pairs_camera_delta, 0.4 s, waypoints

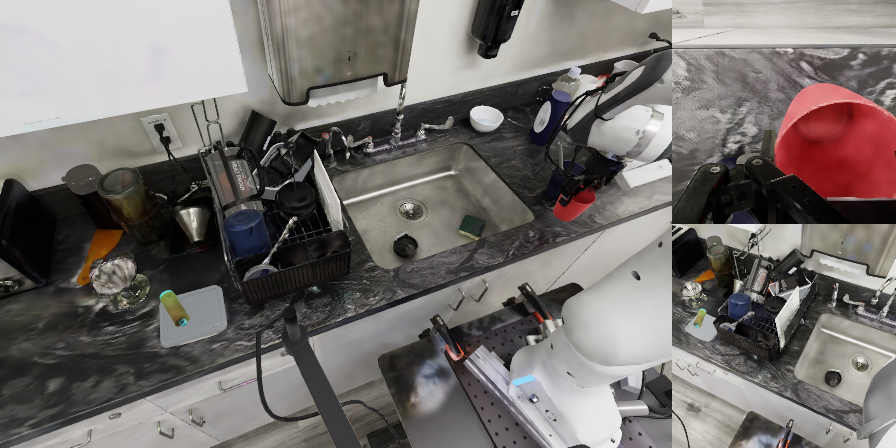R 637 -65 944, 0 62 78, -94 27 -22, 76. Camera 810, 0 -63 -78

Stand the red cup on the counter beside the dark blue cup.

position x=+35 y=+6 z=+35 rotation rx=-0.5 ry=+0.0 rz=-0.8 grip=-40
